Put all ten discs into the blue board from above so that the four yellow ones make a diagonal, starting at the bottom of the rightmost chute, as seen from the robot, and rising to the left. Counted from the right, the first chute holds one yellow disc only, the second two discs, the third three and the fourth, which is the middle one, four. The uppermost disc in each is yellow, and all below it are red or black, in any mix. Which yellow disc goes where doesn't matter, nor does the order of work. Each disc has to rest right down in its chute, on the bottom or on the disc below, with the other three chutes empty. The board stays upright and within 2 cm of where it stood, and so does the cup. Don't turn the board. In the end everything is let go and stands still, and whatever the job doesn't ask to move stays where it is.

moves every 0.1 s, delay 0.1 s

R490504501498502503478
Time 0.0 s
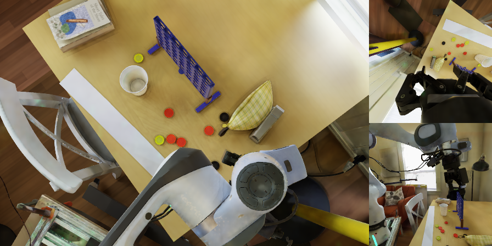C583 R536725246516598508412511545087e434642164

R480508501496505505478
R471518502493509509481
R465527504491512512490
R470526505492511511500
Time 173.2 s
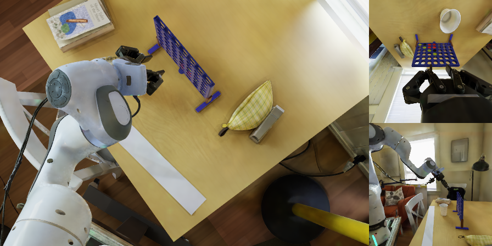C583 R478742313546582534439501580047e434643183

done
